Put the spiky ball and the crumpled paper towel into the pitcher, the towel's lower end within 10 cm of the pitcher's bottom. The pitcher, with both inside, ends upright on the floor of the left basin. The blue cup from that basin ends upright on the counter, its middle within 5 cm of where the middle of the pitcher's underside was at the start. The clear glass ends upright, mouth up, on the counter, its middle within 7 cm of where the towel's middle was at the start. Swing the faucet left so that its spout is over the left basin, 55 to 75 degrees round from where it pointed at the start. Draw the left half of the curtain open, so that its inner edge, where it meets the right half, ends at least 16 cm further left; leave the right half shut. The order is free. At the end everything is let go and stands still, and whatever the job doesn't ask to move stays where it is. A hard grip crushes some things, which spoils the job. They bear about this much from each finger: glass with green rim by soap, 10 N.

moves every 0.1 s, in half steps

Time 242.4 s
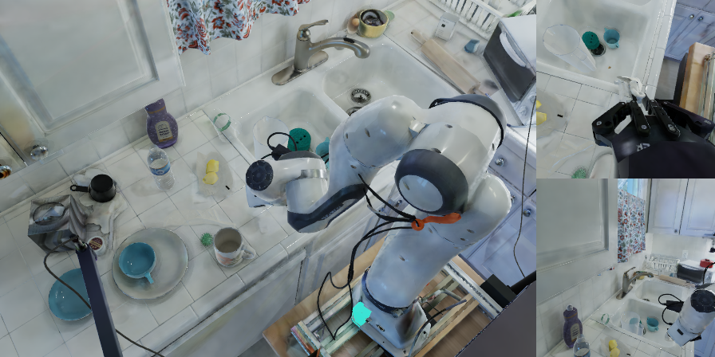C558 R517786412529591531578496438019e567641350

R474446596486530523490
R472466589486526519490
R468482590486524519490
R464492595486524519490
R465500597488522518490
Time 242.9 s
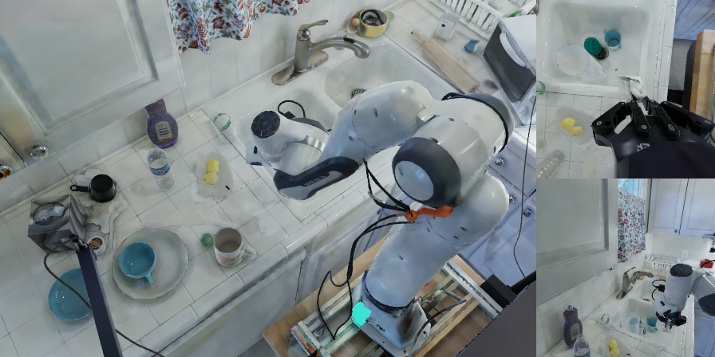C558 R513779427521596521566502425019e567641353

R464502602486522516490
R462502603486522516490
R462502603489522516490
R460500604489522516490
R461500606488522518490
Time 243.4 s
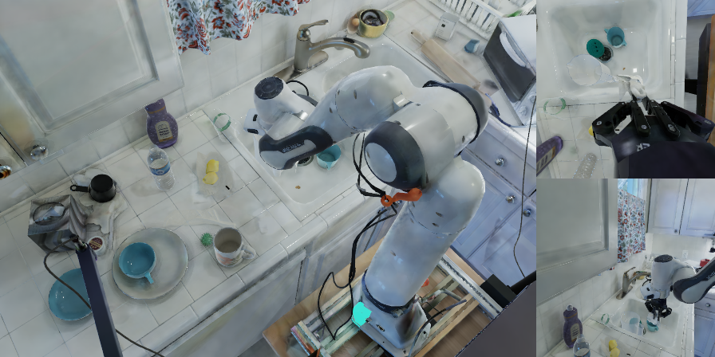C558 R508778444513598512552504415019e558643362

R462500603488520518490
R463500605488520518490
R462500603488520518490
R461500599486520516490
R460498600486520516490
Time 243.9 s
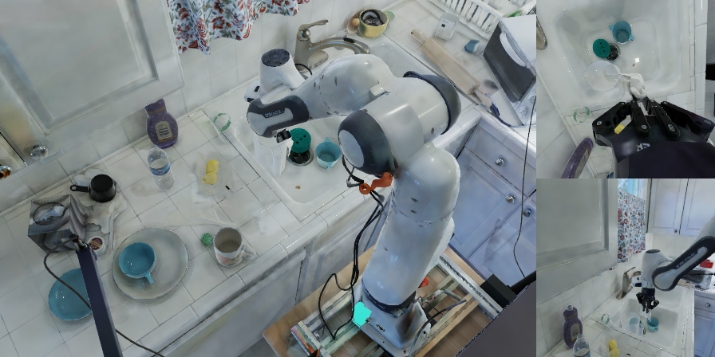C558 R504778461503600507538505408018e550648371

R457498599486520519490
R458498597486520519490
R455510596485522521490
R452520595484522523490
R456524579485518521490
